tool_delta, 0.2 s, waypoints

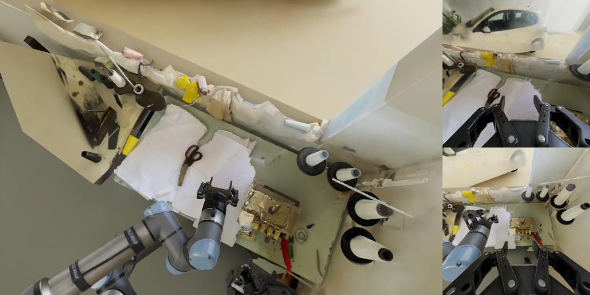R 101 632 -158, 19 90 40, 89 0 -45, 61. L 0 867 83, 15 69 71, 98 0 -21, 70. Camera 1215, 0 97 24, 100 0 0

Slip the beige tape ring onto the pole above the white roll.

R499517475499503500499 L443600470499502500501
